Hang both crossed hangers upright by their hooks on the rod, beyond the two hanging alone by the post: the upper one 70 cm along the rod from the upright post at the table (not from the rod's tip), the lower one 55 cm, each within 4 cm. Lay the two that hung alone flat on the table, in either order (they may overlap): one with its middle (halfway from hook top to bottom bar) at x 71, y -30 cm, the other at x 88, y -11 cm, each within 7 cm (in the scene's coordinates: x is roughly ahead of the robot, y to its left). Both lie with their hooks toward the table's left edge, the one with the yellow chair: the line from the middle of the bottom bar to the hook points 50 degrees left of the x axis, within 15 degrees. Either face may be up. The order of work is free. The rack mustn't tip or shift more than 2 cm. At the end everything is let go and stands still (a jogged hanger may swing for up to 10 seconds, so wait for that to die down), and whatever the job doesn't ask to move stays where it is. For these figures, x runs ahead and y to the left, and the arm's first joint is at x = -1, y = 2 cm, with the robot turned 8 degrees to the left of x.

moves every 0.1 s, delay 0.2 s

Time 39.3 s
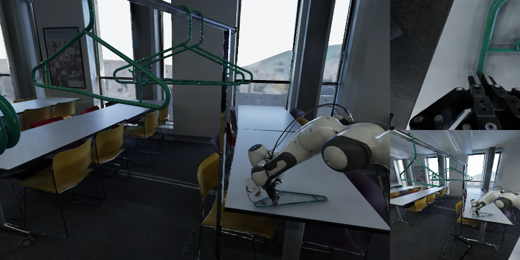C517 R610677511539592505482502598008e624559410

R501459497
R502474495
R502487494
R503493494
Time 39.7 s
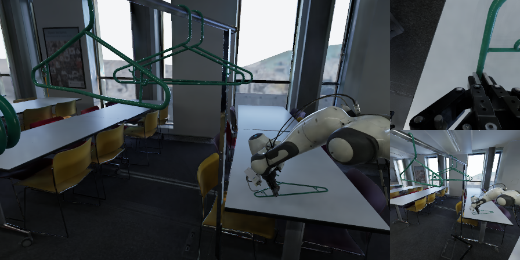C517 R609665512538592505483502598008e625554408

R503494494
R502493495
R502492496
R501492497
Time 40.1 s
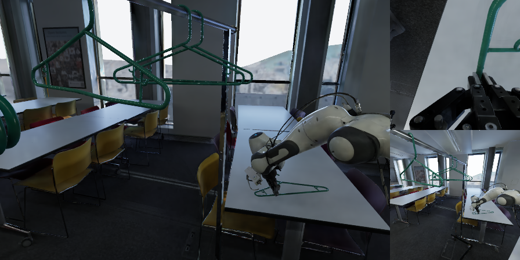C517 R610665512539592505483502598008e626553408

R501494498
R501497499
hold
R501501501
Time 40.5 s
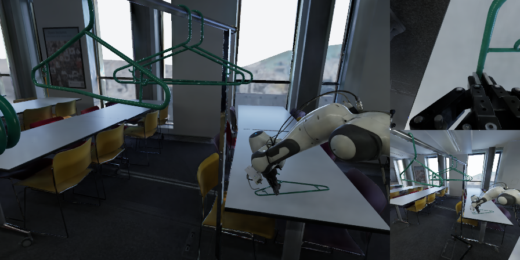C517 R610663510539592505482502598008e626551407

R501502502
R500501503
R500501503
R499501503
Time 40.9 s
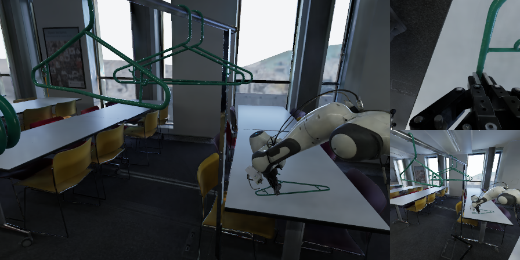C517 R610663510539592505482502598008e626551407

R499501503
R499501503
R499501503
R499501503
R499501503
R499501502
R499502502
R499502502
R500502502
R497492492500497502492
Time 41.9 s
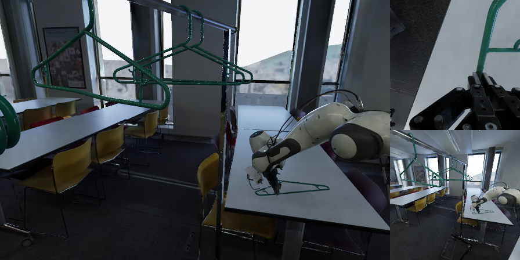C517 R610663511539592506482502598008e626550406

R494481483499493504492
R490465467496487508492
R487450450494482511492
R485439438493479514492
R490451445494484512492
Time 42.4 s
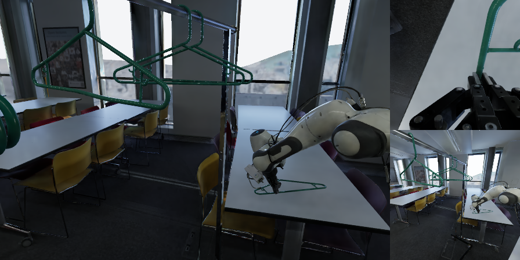C517 R607658508535593508472502596008e628544403

R490452441493484513492
R489454438493482514492
R485451435493479516492
R483446431493478517492
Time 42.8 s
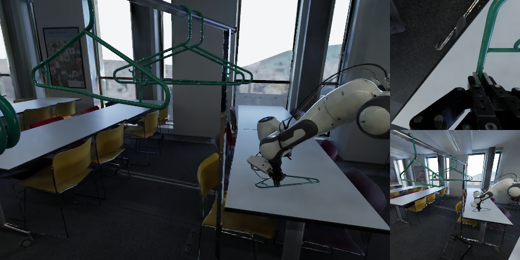C517 R603643496524597509456503590008e635529392

R482443430494477518492
R482442429494477518492
R482444429495478518492
R481446429495478518492
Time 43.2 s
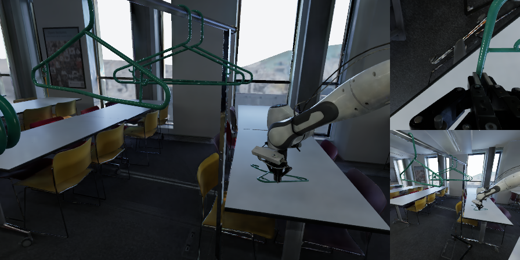C517 R596627481507600506437500577008e644518378

R481447429495478517492
R480448429495478517492
R478449429495478517492
R475450429496479518492
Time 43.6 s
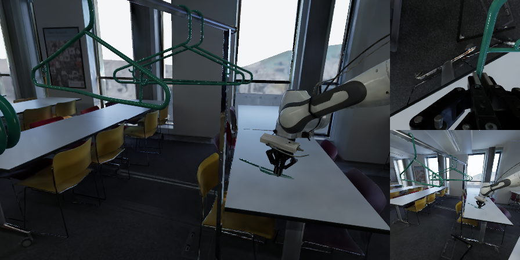C517 R589612464489599502422490562008e654511364

R472452429496479519492
R469454430497479520492
R468456431497480520492
R467457432497480520492
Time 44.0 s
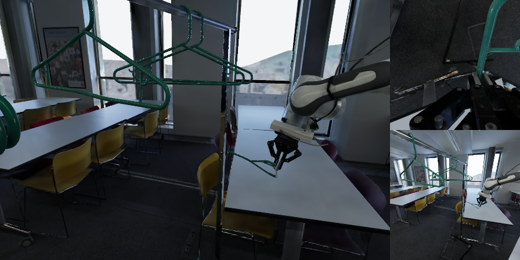C517 R580597447471596495414477545008e662509352

R467457433498481521492
R467455434498481522492
R468454435499481522492
R469453436499482522492
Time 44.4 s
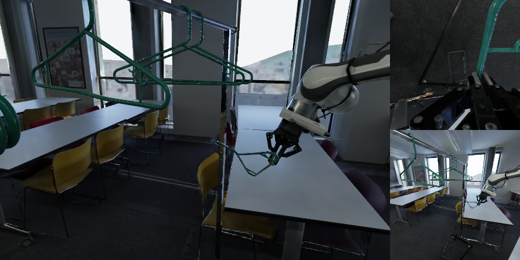C517 R569584431455588487413460529008e669509343

R470452437499482523492
R471451438500483523492
R472450439500483523492
R472448440501484524492
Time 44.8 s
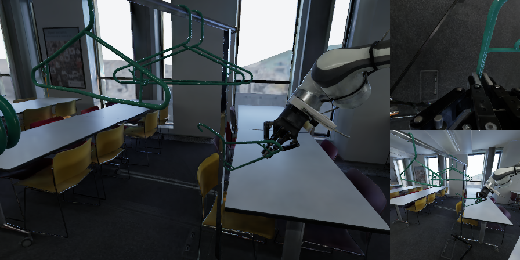C517 R558570414440577478420441514008e676510338

R473447441501484524492
R474446443502485525492
R474446445502486525492
R474446448503487525492
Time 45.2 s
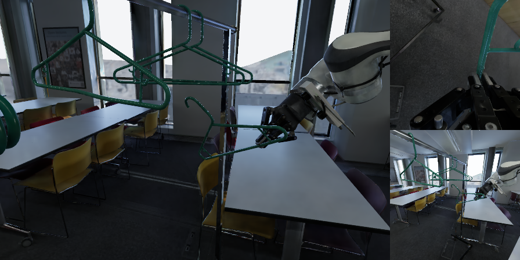C517 R548555398428562469434424501008e682511336

R473446451503488526492
R469445455502489526492
R465444458501490526492
R458444465500491526492
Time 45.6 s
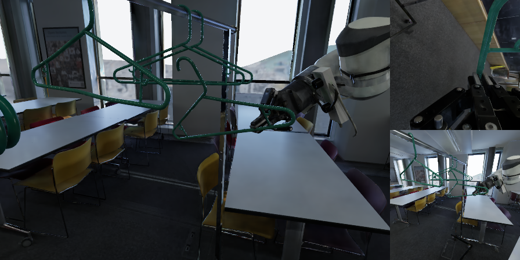C517 R539539382420544459456411492008e686512336

R451444471499492526492
R448452483497494522492
R448462494496496517492
R451471501496498514492
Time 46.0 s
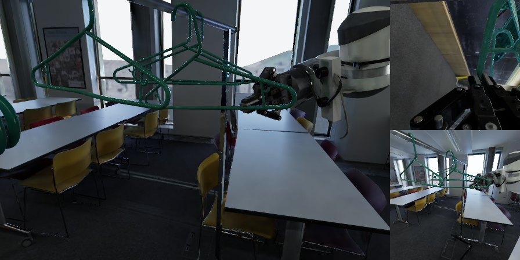C517 R529523371415522452480402490008e685511339

R458476504496499511492
R464480506496500509492
R470482507496500507492
R475483507496500506492
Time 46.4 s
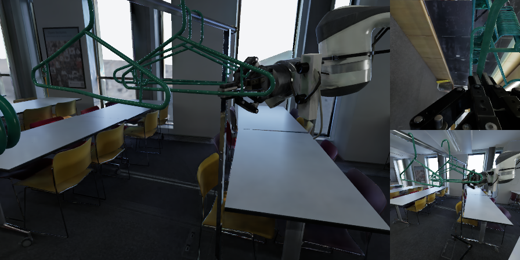C517 R517518371415511449491401494008e676509344

R479485506497501506492
R482486504497500505492
R484488503497500505492
R485488503497500504492
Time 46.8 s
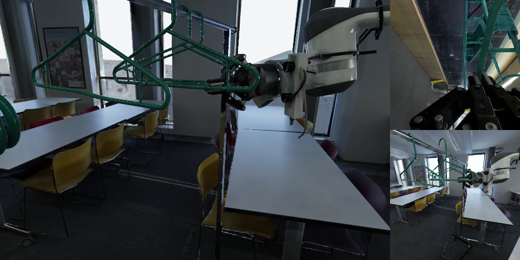C517 R512516372414507449494400496008e671509346

R485488503497500504492
R486489503498500504492
R489490502498500504492
R492491501498500504492
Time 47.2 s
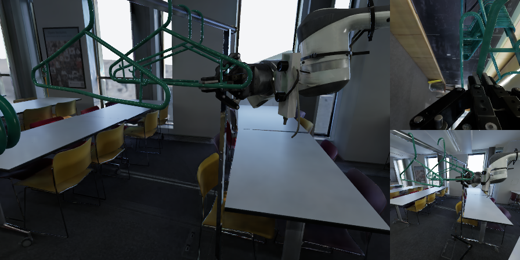C517 R509515373414505449496400498008e669508347

R494491500499500503492
R495491500
R496491500
R496493500
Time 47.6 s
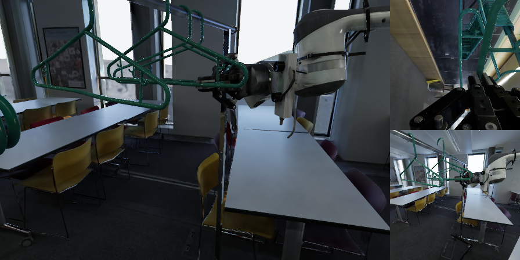C517 R508514373414503450497400499008e667508348

R497496500
R498499500
hold
hold
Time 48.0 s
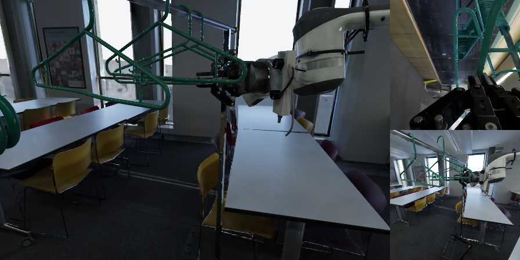C517 R507512373414502449499400499008e667508348

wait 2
R491498508
R481496515
R471494523499501500492
R463494528
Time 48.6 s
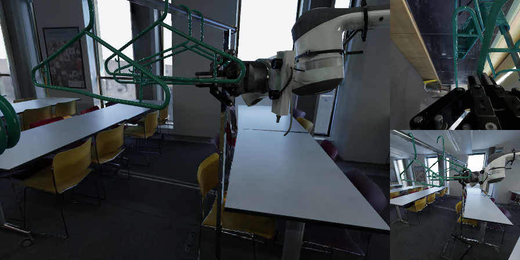C517 R506512375413501450499400499008e664509349

R464495526
R467496523
R474497518498499498492
R480498514498498499492
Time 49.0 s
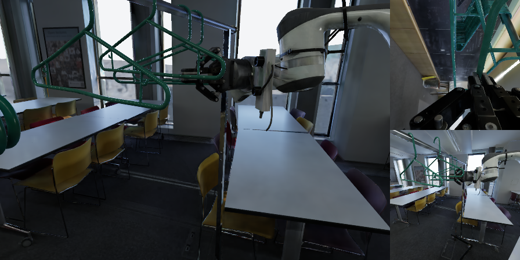C517 R496511382412501452500400498008e656509352

R488504509497498499492
R494511506497498499492
R499509503497498499492
R502510501
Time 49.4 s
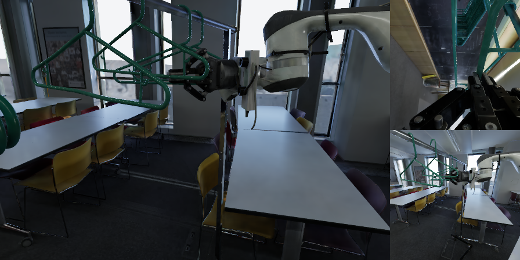C517 R490512385412501452499400499008e650510354

R504510500
R506511500
R506511500
R508512499
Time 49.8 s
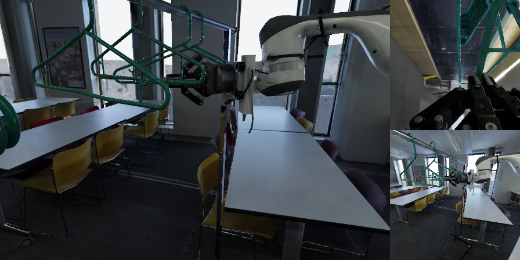C517 R489515385412501452499400499008e648511355

R509513498
R510513497
R512513496
R512511496
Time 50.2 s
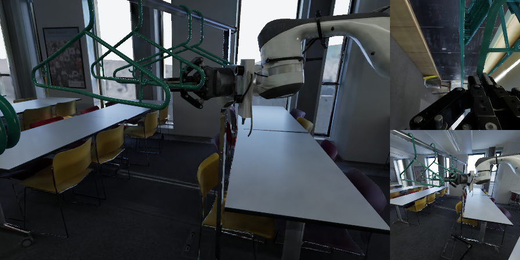C517 R489517385412501452499400500008e648511355

R512508496
R512505497
R511504497
R511504497
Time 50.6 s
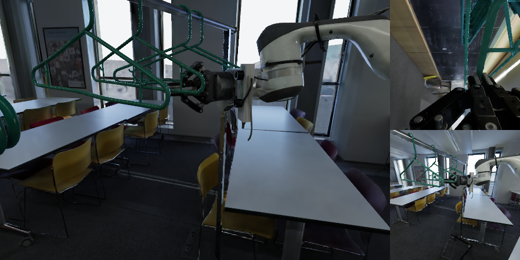C517 R489519385412501452499400499008e648511355

R511503497
R508501498
R505499498
R502499498
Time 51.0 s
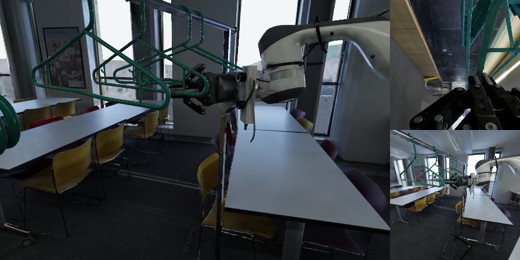C517 R492520385413501451498400501008e649510355

R500499498
R498500499
R498500500
R498500501
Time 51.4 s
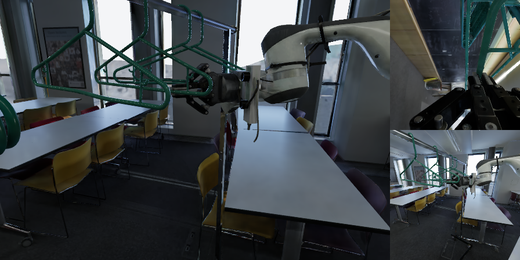C517 R493520384413501450499400501008e650510354

R498500502
R498500502
R498500501
R498500501
R498500501
R498500501
R498500501
R498500501
R498500501
R498500501
R498500501
R498500501
R498500501
R498499501
R498499501
R499499501
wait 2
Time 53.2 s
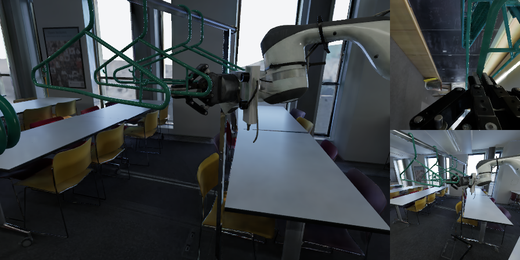C517 R492520384413501450499400500008e650510354

hold
R500500500500500500524
R500500500500500500524
R500500500500500500523
R500501500500500499513
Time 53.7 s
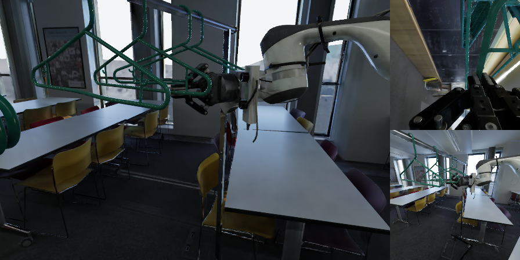C517 R492520384413501450499400500019e650510355

hold
hold
hold
hold
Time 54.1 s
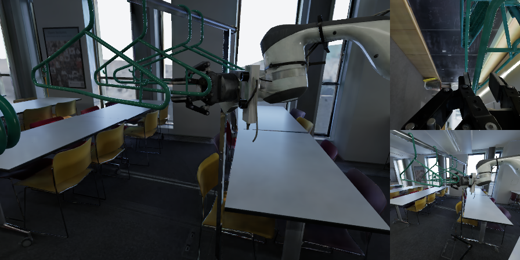C517 R492519384413501450499400500032e650510355

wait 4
R513501506
R526501513
R536507520500501500500
R545514522500502500500
R550520519500502501500
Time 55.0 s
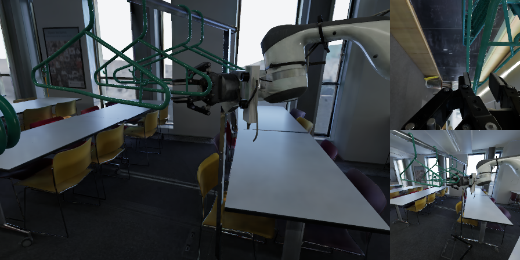C517 R494520389412502452498400499032e651510355

R543518509
R541521508501501502500
R540523510501501503500
R541527514501502503500
